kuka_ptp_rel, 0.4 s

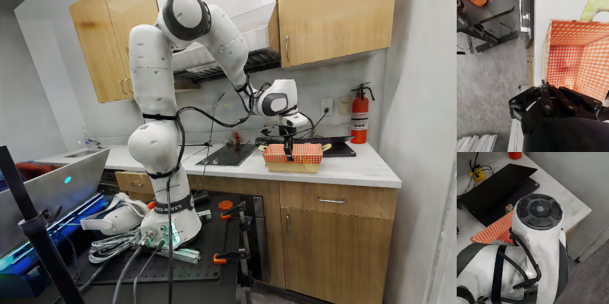R joints 6 7 25 -136 3 149 48, 447 289 279, 4 13 -99, 34 93 14, 3. Camera 268 -541 573, -11 96 -27, 99 8 -13

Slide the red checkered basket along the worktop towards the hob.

PTP_REL {A1 2.87, A2 -3.11, A3 2.06, A4 -3.79, A5 1.90, A6 1.26, A7 3.33}
GRIP(0.0)
